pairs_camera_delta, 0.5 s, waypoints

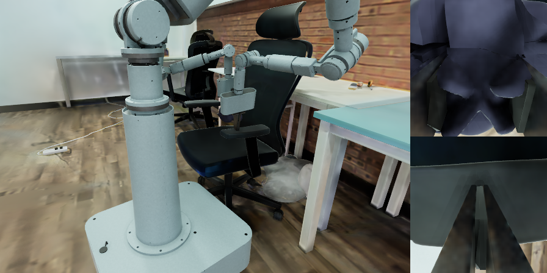R 144 -44 1110, 3 81 59, 92 -24 29, 0. L 124 -140 1292, 4 92 39, -61 33 -72, 37. Camera 1066, 0 -92 -38

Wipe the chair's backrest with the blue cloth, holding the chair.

R: position x=+0 y=+0 z=+0 rotation rx=+0.0 ry=+0.1 rz=+0.0 | L: position x=+101 y=-108 z=+0 rotation rx=-1.5 ry=-31.4 rz=-19.2 grip=-37
